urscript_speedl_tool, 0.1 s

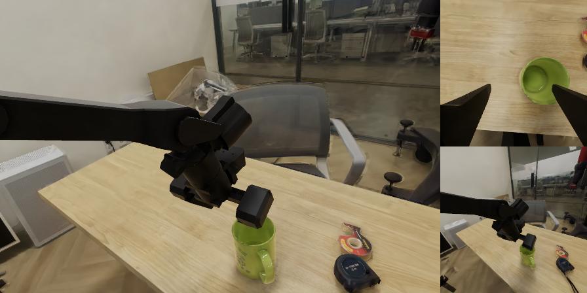R -21 348 380, 21 92 33, 83 1 -56, 86. Camera 479, -5 47 88, 99 11 0

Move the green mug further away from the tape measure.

speedl(in_tool([0.000, -0.001, 0.006, 0.00, 0.00, 0.00]), a=5)
rq_move(0)
